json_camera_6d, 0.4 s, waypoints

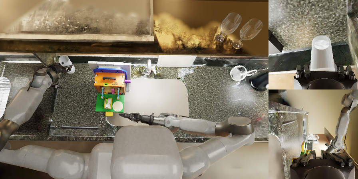R -79 150 1077, -98 -17 5, 1 -34 -94, 18. L -440 -167 1205, 18 -40 90, -96 -26 8, 61. Camera 1217, 1 -33 -94
{"right": {"position": [-0.079, 0.150, 1.077], "rotation": [-0.175, 0.927, -0.333, 0.013, -0.336, -0.942], "gripper": 0.018}, "left": {"position": [-0.440, -0.167, 1.205], "rotation": [-0.202, 0.881, 0.428, -0.962, -0.259, 0.080], "gripper": 0.061}}

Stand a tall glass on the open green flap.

{"right": {"position": [-0.079, 0.150, 1.077], "rotation": [-0.175, 0.926, -0.334, 0.012, -0.337, -0.942], "gripper": 0.018}, "left": {"position": [-0.441, -0.171, 1.201], "rotation": [-0.199, 0.875, 0.440, -0.963, -0.258, 0.078], "gripper": 0.049}}
